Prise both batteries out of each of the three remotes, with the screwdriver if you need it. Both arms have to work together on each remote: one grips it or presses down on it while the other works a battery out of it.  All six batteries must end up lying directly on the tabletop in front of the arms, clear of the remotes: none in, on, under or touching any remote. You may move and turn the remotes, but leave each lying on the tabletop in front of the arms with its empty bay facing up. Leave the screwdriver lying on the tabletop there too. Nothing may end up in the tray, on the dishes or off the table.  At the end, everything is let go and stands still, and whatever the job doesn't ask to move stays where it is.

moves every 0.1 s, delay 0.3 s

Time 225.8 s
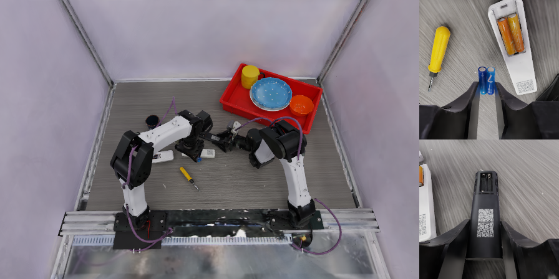C560 R501735387409508541541500591040 L479727356484599502543505590019

R509546483480501490490 L505511496503497497490
R509547483480501490490 L507508499503498497490
R509546483480501490490 L507507501503498497504
R509547483480501490490 L506509500503498497500
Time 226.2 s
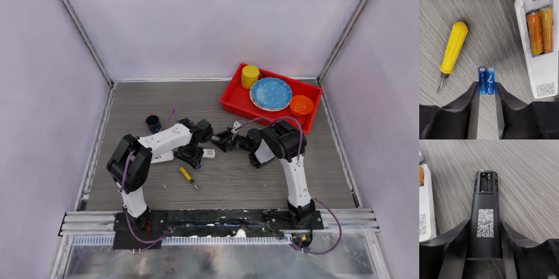C560 R501735387409508541541500591040 L479731350484599502542505591019

R509546483480501490490 L505511498502499498500
R509546483480501490490 L504511498501499498490
R509546483480501490490 L505511499
R509547483480501490490 L504511498501499499504
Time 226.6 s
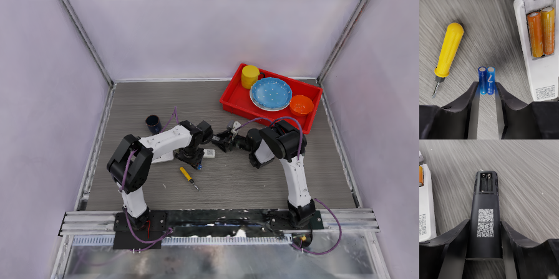C560 R501735387409508541541500591040 L480733350485599503541503591019

R509547483480501490490 L503510497
R509547483480501490490 L503508497
R509547483480501490490 L503507497500499500490
R509547483480501490490 L503507497
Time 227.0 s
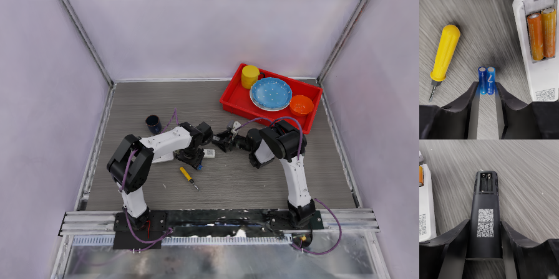C560 R501735387409508541541500591040 L480734351486599505541501591019

R509546483480501490490 L502507496500499500504
R509547483480501490490 L502506496
R509547483480501490490 L501505497
R509547483480501490490 L501502500500499500490
